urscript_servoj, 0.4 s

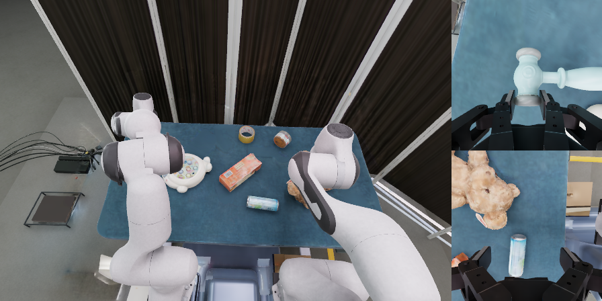R joints 0 -40 1 -154 0 113 45, 331 -250 304, 0 -2 -100, -100 -1 0, 85. L joints 2 33 18 -104 1 132 -55, 594 487 97, -11 15 -98, 46 -87 -18, 31. Camera -121 48 1141, 57 2 -82, 7 -100 2
servoj([-0.0048, -0.7062, 0.0176, -2.6850, -0.0067, 1.9798, 0.7891]) # right
rq_move(0) # right
servoj([0.0424, 0.5707, 0.3147, -1.8090, 0.0106, 2.2997, -0.9640]) # left
rq_move(162) # left

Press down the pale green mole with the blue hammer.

servoj([0.0745, 0.7112, 0.3058, -1.5256, 0.0928, 1.9814, -0.7283]) # left
rq_move(255) # left
